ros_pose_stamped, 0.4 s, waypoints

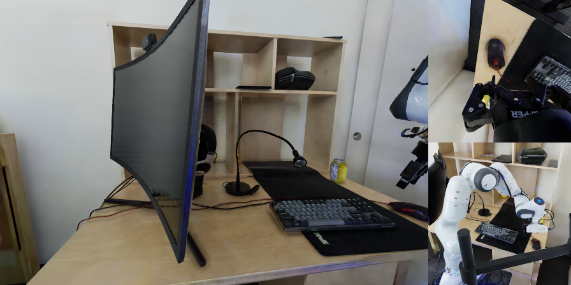R 474 -345 112, 28 9 -96, -29 96 0, 88. Camera 21 417 362, 97 -16 -17, -16 -99 1
pose: {position: {x: 0.4744, y: -0.3451, z: 0.1121}, orientation: {x: -0.147, y: 0.978, z: 0.023, w: 0.147}}
gripper: {position: 0.0883}

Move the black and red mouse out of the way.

pose: {position: {x: 0.4796, y: -0.3830, z: 0.0940}, orientation: {x: -0.165, y: 0.974, z: 0.028, w: 0.155}}
gripper: {position: 0.0884}
